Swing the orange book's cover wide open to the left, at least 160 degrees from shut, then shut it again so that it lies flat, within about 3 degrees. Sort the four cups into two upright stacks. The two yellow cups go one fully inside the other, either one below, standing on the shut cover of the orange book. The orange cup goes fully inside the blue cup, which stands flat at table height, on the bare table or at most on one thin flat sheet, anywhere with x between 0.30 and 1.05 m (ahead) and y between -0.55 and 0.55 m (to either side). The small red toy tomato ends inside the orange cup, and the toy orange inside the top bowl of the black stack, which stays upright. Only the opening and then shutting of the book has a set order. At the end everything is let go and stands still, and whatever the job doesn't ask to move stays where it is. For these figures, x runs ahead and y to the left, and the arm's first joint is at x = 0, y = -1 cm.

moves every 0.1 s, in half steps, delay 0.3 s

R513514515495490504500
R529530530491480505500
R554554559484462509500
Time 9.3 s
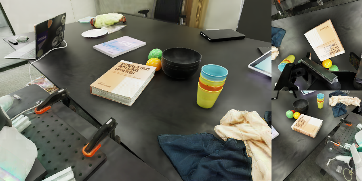C536 R465513388517598494446514583089e413414285

R578574583478450514500
R594588601473444518500
R603598612472440522500
R605602618470438523500
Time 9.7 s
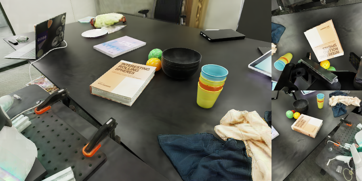C536 R467517391517598491438517576089e418413291

R604602619470438523500
R601598616467438523500
R601594613469438522500
R601592613469438522500
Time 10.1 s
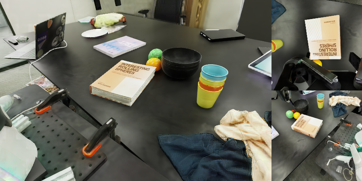C536 R480530404513598483417521552089e438415312

R601592613469438522500
R601596613469438519495
R601602613470440518495
R598608600469440516500
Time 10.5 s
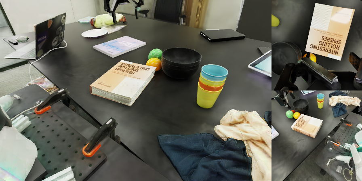C536 R494544418511595472403517520089e458428333

R595612587469440516500
R585614564475450514500
R576612545479462510500
R560598520487476506500
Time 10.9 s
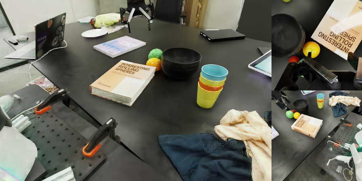C536 R507559431512592462401508487083e468450350

R548582500491486502500
R534554494496492501500
R526532493499494498500
R520512501
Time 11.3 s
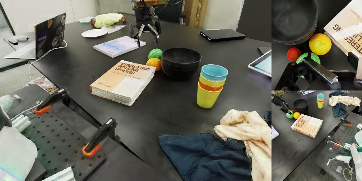C536 R515577436514589456405500469083e471471360

R517500504
R517496504
R517496504
R517496504
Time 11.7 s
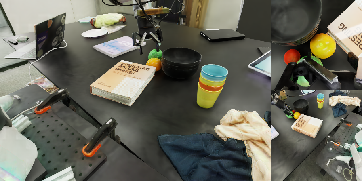C536 R517584434514588455405499469083e472477361

R517496504
R513496502
R508496501
R504498499
hold
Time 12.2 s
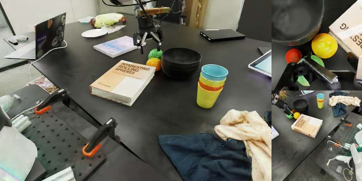C536 R518584435515588456405500467083e472477361

hold
hold
hold
R500502497503500497500
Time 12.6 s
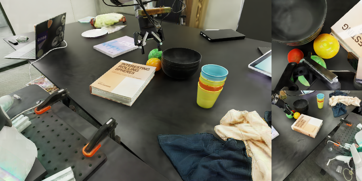C536 R519583435516588456406500466083e472476361

R502508493507500496500
R502512487509500495500
R500512479509502495500
R499510474509504495500
R498508473510506494500
R495508473513506494500
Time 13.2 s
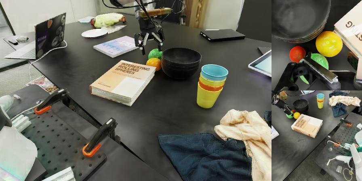C536 R521585436518590459407502465083e473476361

R492506473510506494500
R491506471507506496500
R491506471503506497500
R493508474502506496500
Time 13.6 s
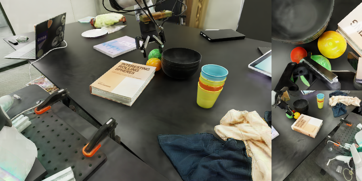C536 R522588435519592465407506464083e474472359

R494510478500506497500
R496512480
R495512483
R497514484503506497500
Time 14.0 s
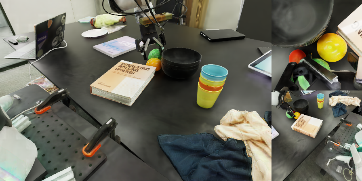C536 R522590433520592466407507465083e475470357

R497516484503506497500
R497518484502506499500
R495518483
R495520486
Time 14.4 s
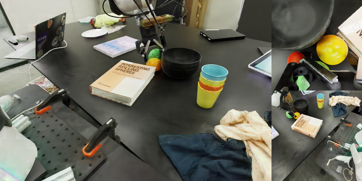C536 R523591432520592466407508464083e475470357

R495518488502506499500
R495520488502506499500
R496524490503506497500
R495520491503506497500
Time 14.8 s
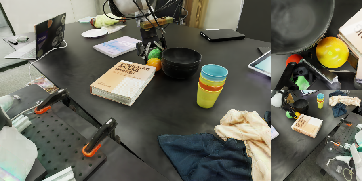C536 R523593430520592466407507464083e476470357

R493518492503506500500
R493512495503506500500
R493510495503506500500
R492510497503506500500
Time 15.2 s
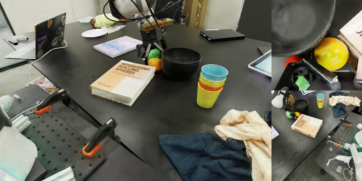C536 R523595429521592466407508464083e476470357

R492510497503506500500
R492508497
R493504498
R494502500
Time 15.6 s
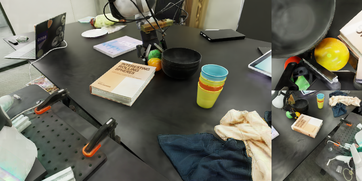C536 R523595429521592466407508465083e476470356

R496500501
hold
hold
hold
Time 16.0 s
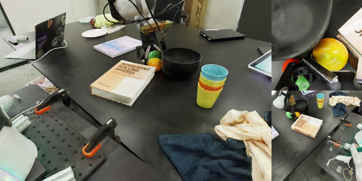C536 R523596428520592466406508467083e477470356

hold
hold
R502500499499500498460
R502500499499500498460
R500500500499500498460
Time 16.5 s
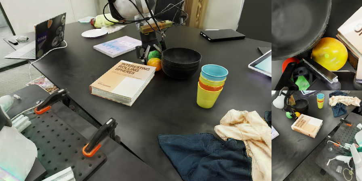C536 R522596429520592467406508467083e477470356

R500500500500500500460
R500500500500500500460
R500500500500500500460
R493480501
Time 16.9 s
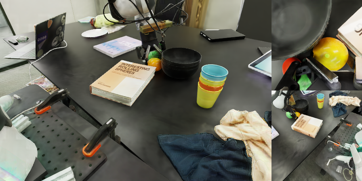C536 R523596429520592467406509467074e477470356

R487458503
R480430504500504500490
R476406503503508500490
R475376495510524502490
R474356488518540505490
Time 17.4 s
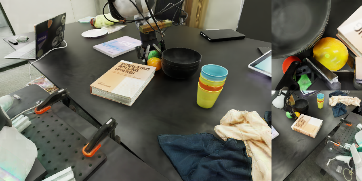C536 R522595430520592467406509467074e477469356

R493360474524552509490
R510370462526560509490
R547404448529562509490
R575436443532564509490
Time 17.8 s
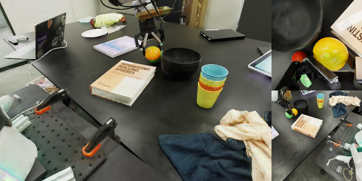C536 R520581433517594472403511479074e476460352

R596470437532562509490
R608490438532560509490
R598498449528552508490
R585500460527546506490
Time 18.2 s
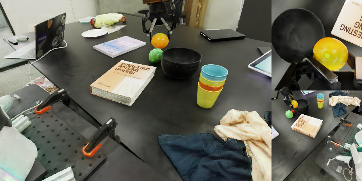C536 R529566427508598482401510511074e478449342

R558496476520534504490
R538494488515526502490
R516494500510516502490
R502494506507508502490
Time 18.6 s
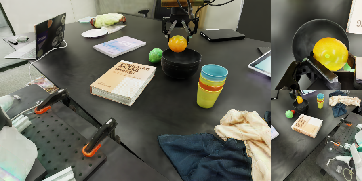C536 R546567418502600494407504537074e485448334

R497492508504504502490
R497492505
R497492505
R497492505
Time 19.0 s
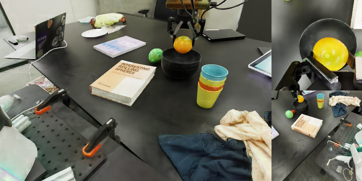C536 R550567417501600498410502544074e486448332

R498492504
R500494500
R502494499
R502494499
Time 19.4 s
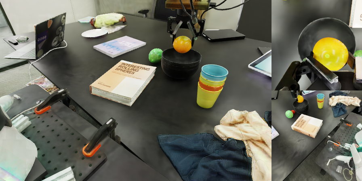C536 R550567417500600499411500546074e486448332

R499496498
hold
hold
hold
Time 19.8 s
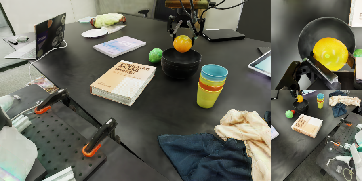C536 R550566418500600500411500546074e486448332

hold
hold
hold
hold
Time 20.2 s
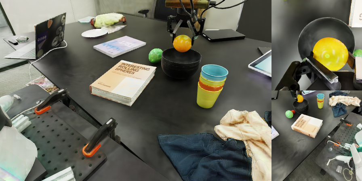C536 R550566418500600499411501546074e486447332

R504526502
R505552503
R507582505
R509606511
R509614513
R512612516
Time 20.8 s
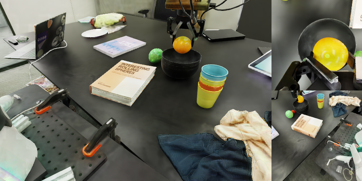C536 R549568417500600499411501545074e486448333

R516578518
R520546520
R521522518500500497514
R521512518499500496514
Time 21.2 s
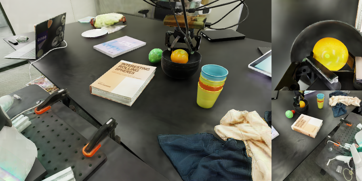C536 R548582416499600500411499546074e489454335

R517510514500500497514
R511508509499500498508
R504482505
R500452500
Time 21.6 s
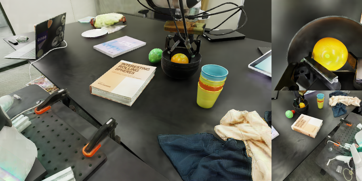C536 R550586417500600500411500545084e490458337

R488418492501502507495
R476392481504502510495
R437396449510502523482
R401410417516502537486
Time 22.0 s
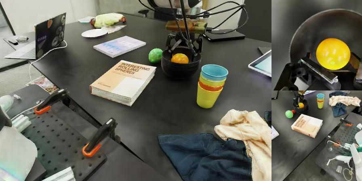C536 R552585419501600500410501544088e490458337

R370434385517500538480
R355452364516498537490
R350466365516498534482
R351474372516498531490
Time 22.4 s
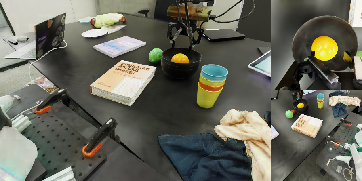C536 R547573417491600505412490546069e489451331

R367484388517498528481
R386494400518500527489
R416502425517500525490
R440510446517500522500
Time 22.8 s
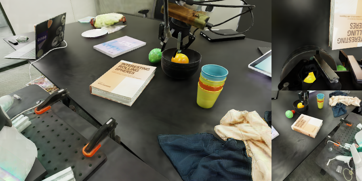C536 R530569402472595512415470544049e488440317

R460506466513500515500
R469500482508500509500
R474494491507500505500
R475490495505500503500
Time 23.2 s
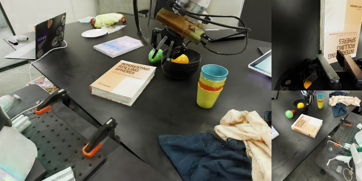C536 R520571392461590518420457541039e487436310

R476490494505502503500
R478490493505502503500
R484492488
R492492488
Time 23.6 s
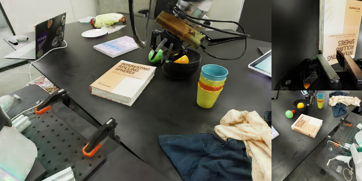C536 R519572391459589519421454541039e488437309

R498492491
R499494496
R500496500
hold
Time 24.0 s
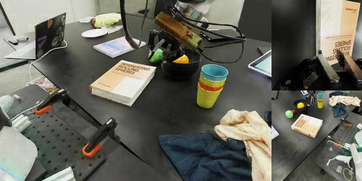C536 R517571390457588522422452540039e487436307

hold
hold
hold
hold
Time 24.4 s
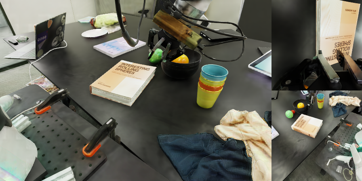C536 R517570390458588522421453540039e486435307

hold
hold
hold
hold
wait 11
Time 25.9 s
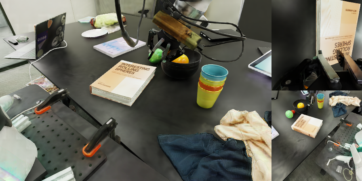C536 R516571390458588521422453540039e486435307

hold
hold
hold
hold
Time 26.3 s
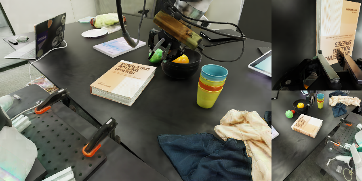C536 R517571390458588522422453540039e487435307

R491524502504500510500
R486548505509500519500
R478574508514500528500
R477592510518498532500
R482580510518498530500
R488566513514498522500
R489552515512498516500
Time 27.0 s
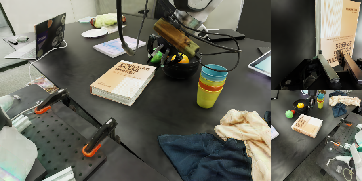C536 R515577391452585524425447540039e491440307

R482528519508498509500
R475512520507498505500
R469502522504496502500
R466496525506496500500
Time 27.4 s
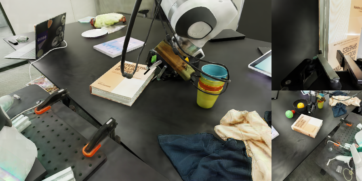C536 R512589392444578528432437538039e500451307

R473494521
R481494514
R487486506
R487478503
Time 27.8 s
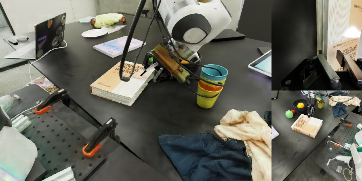C536 R508591394442577528433436537039e501454308

R487468503
R487458503
R487446503
R483436505
R477432504503500500500
R472432501502500499500
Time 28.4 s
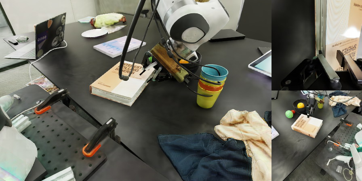C536 R508591395442577528432436536039e500453309

R469442498
R468454496
R468464496
R469470495
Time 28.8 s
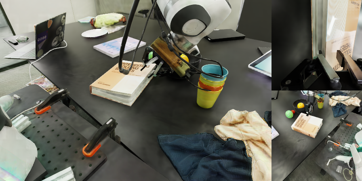C536 R509586396444578529431437536039e499450309

R469474495
R469476495
R469478495
R472484495
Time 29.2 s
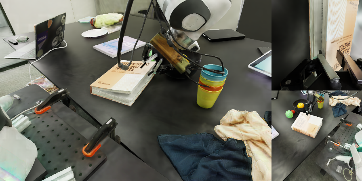C536 R509584397445578529431437536039e497448308

R476490497
R480494496
R486496496
R492496497
